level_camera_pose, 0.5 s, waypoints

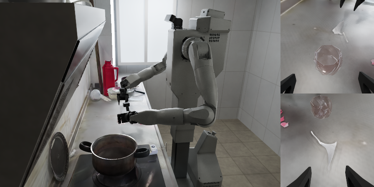R -156 706 1668, -4 54 -84, -100 0 4, 49. L -116 691 1387, -37 41 83, 91 1 40, 89. Camera 776, 0 34 94, 100 0 0
R461676667496554416400500504049 L471673597463541583591501540089

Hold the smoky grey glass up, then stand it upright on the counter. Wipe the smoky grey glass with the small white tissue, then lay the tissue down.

done
